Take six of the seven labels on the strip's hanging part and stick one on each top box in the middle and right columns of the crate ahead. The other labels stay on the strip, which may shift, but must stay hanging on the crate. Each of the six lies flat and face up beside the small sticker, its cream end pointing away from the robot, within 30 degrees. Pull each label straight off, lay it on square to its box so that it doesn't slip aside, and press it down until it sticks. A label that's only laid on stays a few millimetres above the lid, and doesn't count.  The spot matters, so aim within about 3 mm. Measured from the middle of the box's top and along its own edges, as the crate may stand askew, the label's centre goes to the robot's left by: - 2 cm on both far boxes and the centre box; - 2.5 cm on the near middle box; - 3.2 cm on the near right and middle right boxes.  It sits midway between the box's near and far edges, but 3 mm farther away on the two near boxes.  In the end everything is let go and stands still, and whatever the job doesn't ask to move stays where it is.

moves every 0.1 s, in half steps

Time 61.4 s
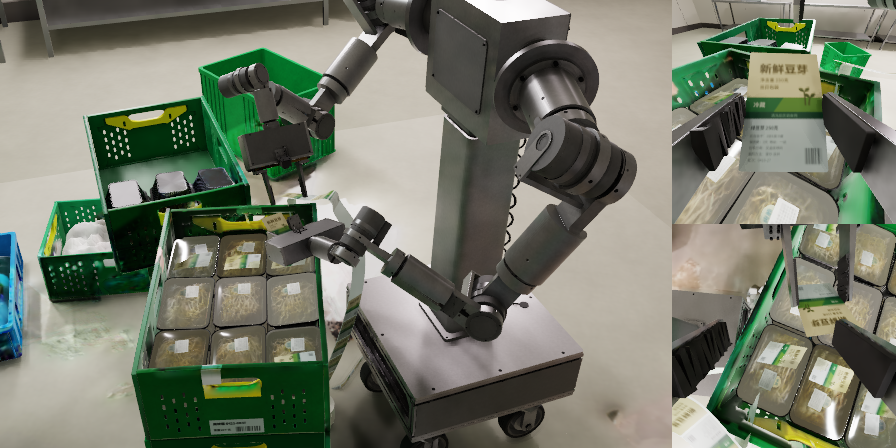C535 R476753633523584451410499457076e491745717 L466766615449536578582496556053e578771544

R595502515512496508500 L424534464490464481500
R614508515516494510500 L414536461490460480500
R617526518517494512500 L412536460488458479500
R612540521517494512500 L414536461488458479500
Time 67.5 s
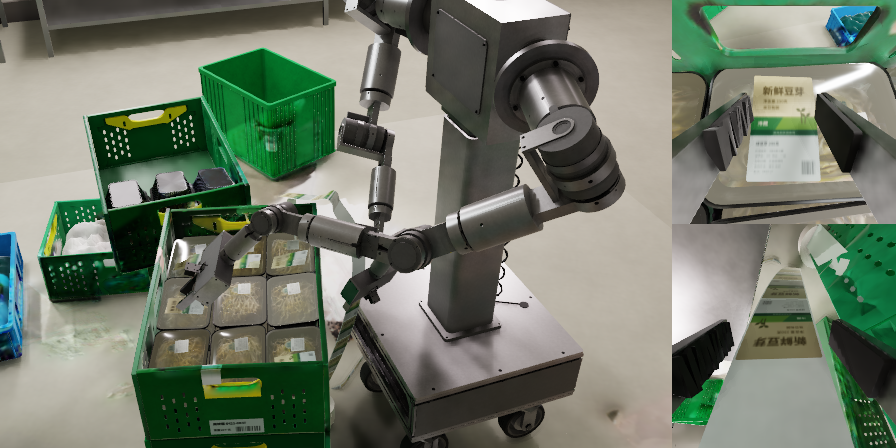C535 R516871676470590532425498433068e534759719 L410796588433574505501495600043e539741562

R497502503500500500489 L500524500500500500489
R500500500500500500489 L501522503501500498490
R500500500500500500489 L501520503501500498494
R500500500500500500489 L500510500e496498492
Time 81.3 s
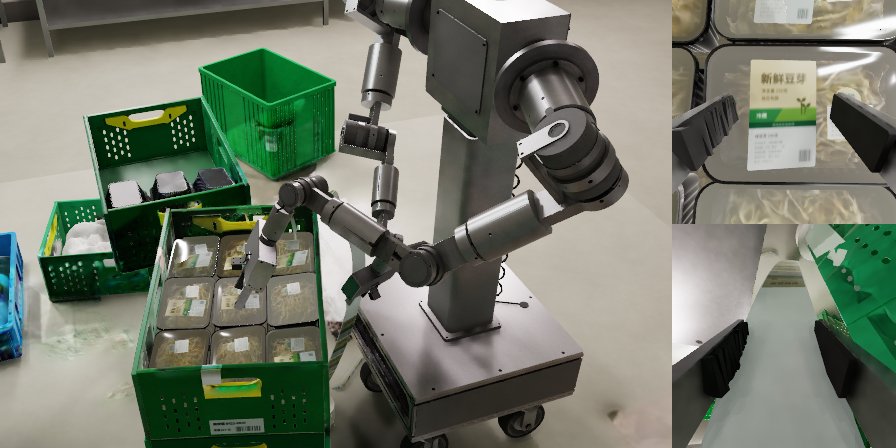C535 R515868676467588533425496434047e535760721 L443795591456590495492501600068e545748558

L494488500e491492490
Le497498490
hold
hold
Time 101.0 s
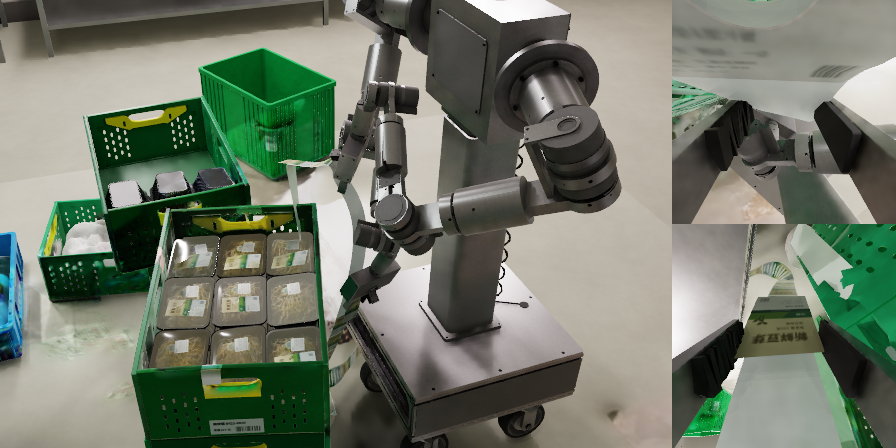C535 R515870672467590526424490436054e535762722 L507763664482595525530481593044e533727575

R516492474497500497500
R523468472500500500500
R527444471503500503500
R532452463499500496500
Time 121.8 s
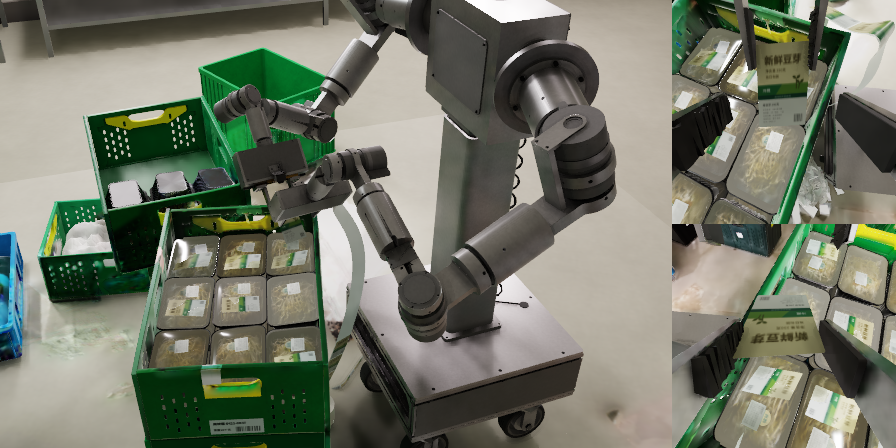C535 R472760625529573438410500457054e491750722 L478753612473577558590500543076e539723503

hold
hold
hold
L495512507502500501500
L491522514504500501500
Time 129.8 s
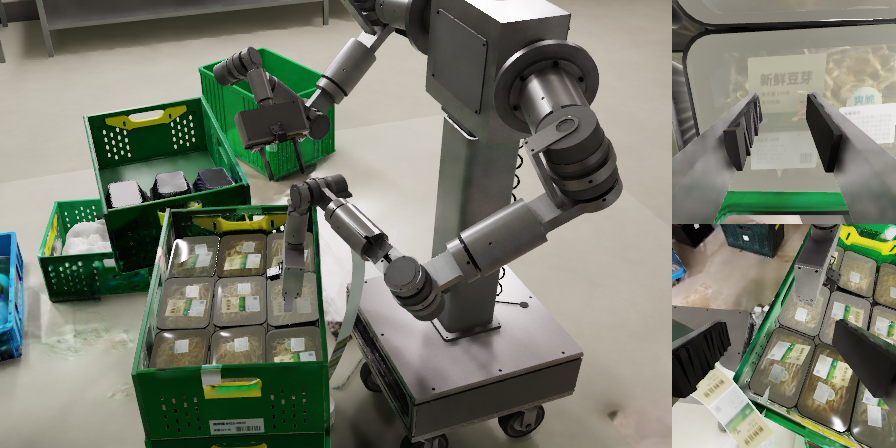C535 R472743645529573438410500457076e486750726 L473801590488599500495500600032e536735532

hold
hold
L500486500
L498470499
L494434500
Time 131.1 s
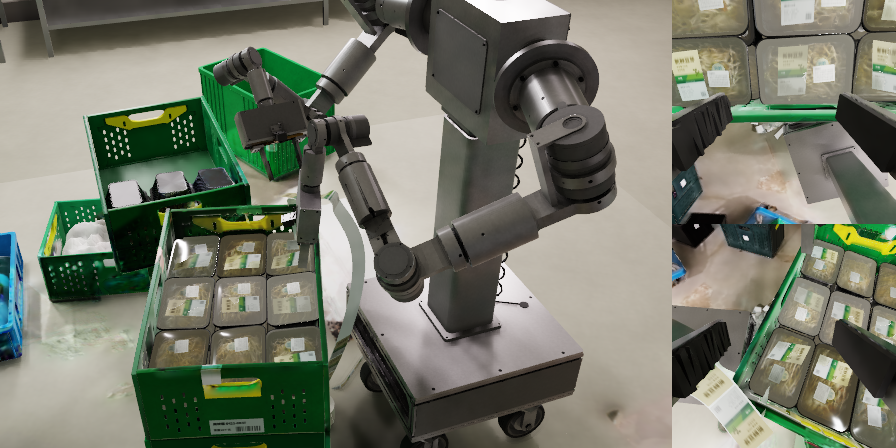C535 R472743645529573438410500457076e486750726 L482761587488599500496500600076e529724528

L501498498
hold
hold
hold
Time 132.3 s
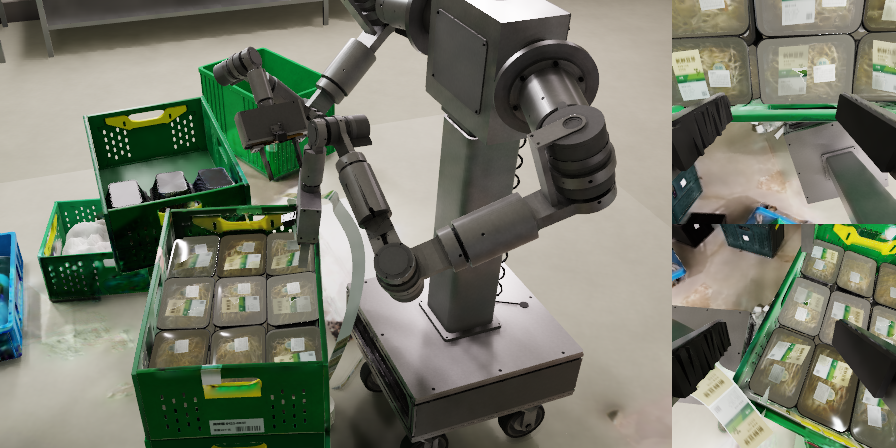C535 R472743645529573438410500457076e486750726 L482761586488599499496500600076e529724528

done
